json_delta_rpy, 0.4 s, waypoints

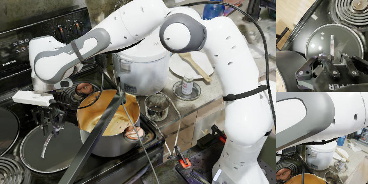R 432 509 74, -37 22 -90, 77 62 -16, 40. Camera -339 619 928, 62 -39 -68, -53 -84 -1

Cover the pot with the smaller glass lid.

{"arm": {"position": {"x": 0.8, "y": 2.6, "z": -10.5}, "rotation": {"roll": 0.2, "pitch": -1.2, "yaw": 0.6}}}
